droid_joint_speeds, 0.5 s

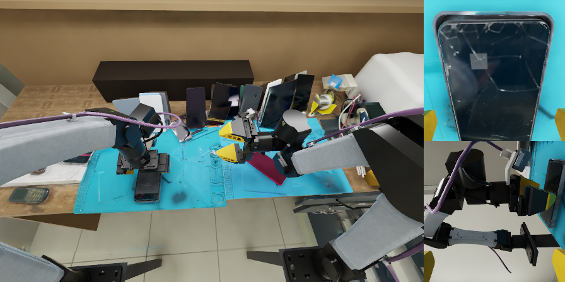R joints 16 109 37 71 -74 90, 299 -58 158, 0 100 0, -2 0 -100, 92. L joints -26 104 66 -51 0 -26, 283 172 36, 1 0 -100, -1 -100 0, 92. Camera 55 2 565, 53 -7 -85, -7 -100 4

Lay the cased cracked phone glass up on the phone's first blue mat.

[0.00, 0.00, 0.00, 0.00, 0.00, 0.00, 0.00, 0.00, 0.01, 0.01, 0.00, 0.00, 0.00, 0.00]
